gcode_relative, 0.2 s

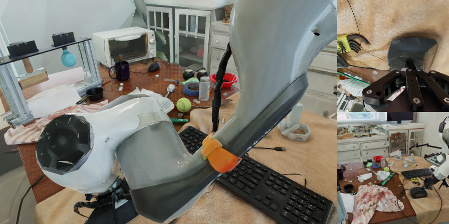R 683 279 68, 34 -43 -83, 51 83 -23, 0. Camera 361 530 509, 46 -72 -52, -85 -53 -3

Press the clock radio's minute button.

G91 G1 X20.1 Y-1.1 Z5.7 A0.0 B0.0 C0.0 S0.0
